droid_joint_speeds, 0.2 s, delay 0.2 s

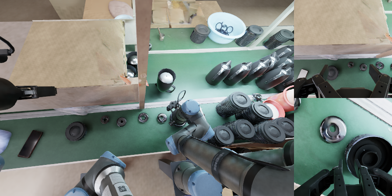R joints -67 -96 -151 -22 90 -7, 324 -255 72, 0 0 -100, 50 -87 0, 29. L joints -45 -53 -111 -85 69 41, 371 305 531, 49 -1 -87, -1 -100 0, 87. Camera 162 -2 896, 40 -9 -91, -10 -99 5

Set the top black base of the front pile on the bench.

[0.01, -0.14, -0.02, 0.17, -0.01, 0.00, 0.70, 0.00, 0.00, 0.00, 0.00, 0.00, 0.00, 0.00]
